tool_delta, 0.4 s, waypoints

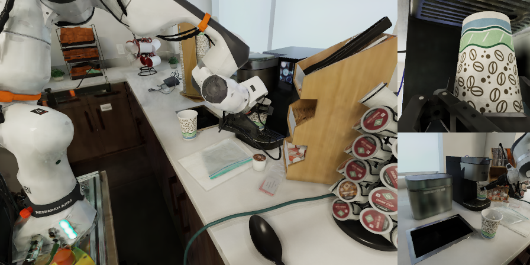R 203 329 737, 52 50 69, -80 -1 60, 78. Camera 468, -4 49 87, 100 7 0

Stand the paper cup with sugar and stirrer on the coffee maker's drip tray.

R512500510500500500501
